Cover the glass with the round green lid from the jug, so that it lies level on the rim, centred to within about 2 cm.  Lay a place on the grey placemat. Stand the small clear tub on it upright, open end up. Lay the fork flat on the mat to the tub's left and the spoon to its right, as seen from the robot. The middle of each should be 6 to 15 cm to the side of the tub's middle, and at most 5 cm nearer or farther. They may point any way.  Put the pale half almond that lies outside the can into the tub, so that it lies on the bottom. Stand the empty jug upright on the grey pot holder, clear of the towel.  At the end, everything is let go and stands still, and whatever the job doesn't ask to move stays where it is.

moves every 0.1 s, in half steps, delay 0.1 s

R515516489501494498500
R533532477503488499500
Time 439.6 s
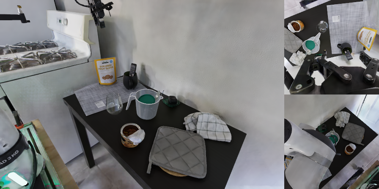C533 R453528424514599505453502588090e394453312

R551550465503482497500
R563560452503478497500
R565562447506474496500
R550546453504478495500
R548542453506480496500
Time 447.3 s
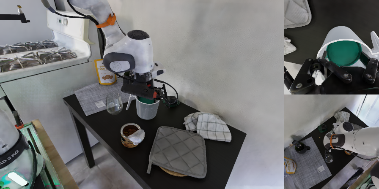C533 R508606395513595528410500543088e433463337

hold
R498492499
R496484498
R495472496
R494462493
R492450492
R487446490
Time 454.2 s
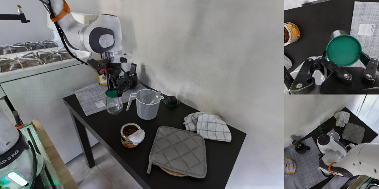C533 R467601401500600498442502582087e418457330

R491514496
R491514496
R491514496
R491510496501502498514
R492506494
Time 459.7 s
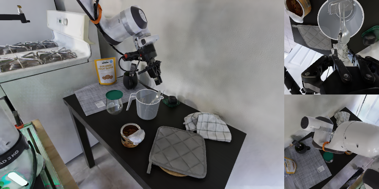C533 R523583398539584461537525590036e432466344

R506510500
R504504502
R500500500
hold
R496496498
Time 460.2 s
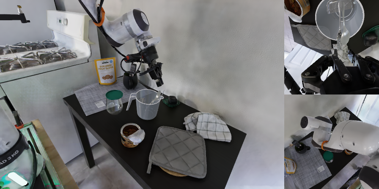C533 R524584398538583460537526589036e433467345

R496498498
R496498498
R496498498
R496498498
R496498498
R496498498
R496498498
R496498498
R496498498
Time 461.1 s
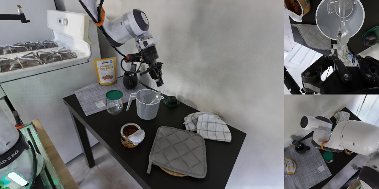C533 R524584398538583460536526589036e433467345

R496498498
R496498498
R497500497
R497500497
R497502497
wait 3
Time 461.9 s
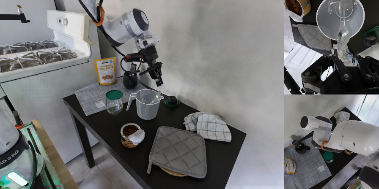C533 R523584398538583460536527589036e433467345

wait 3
R507516494
R512532486
R518544482
R527554483
R530552486
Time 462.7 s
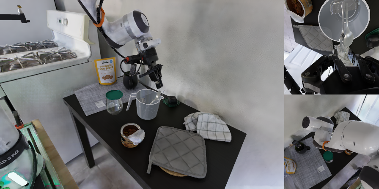C533 R523587394537584459537527589036e433467345

R530550491
R528540496
R524532499
R519530501
R517524505
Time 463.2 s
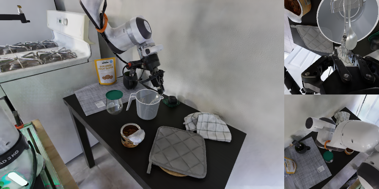C533 R526592392536584459536528589036e435468346

R517520507
R517516507
R517516507
R517516507
R515514506502502496464
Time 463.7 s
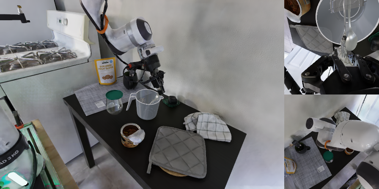C533 R526593392537584460536527589034e436469346

R511510505502502496464
R508504508501502498467
R503500508501500498477
R500498504500500500482
R499498502500500500482
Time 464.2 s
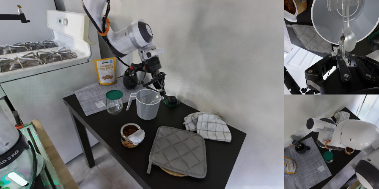C533 R528594393538583460537526589018e437470347

R500498500500500500482
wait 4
R503482497
R506466496
R518444494
R525424493
R531410493
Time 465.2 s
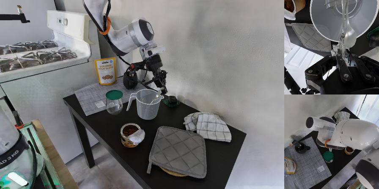C533 R532588393540583460538525589018e437469346

R531406493
R528406494498500506490
R526410495497500507490
R522408498499498508490
R519404501499498508490
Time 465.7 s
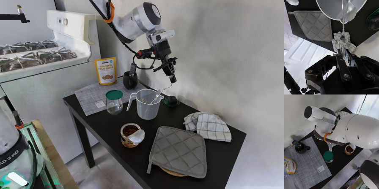C533 R539573393540582460539525589018e436467343

R514394504499498508490
R508384506499498508490
R500414506499498508490
R492448503499496508490
R487480499499496508490
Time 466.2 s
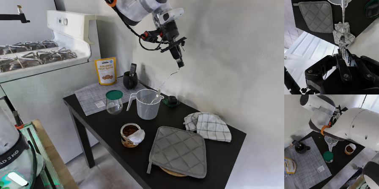C533 R544555395541582459539525589018e435466342

R484498496499496508490
R484500496499498508490
R484500496499498508490
R486500496500498506490
R490496498
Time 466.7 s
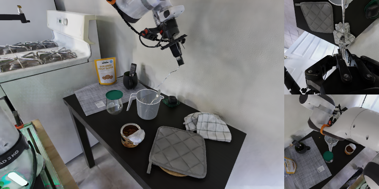C533 R543556395539583459538526589018e434466341

R494496498
R494494498
R496496498
hold
hold
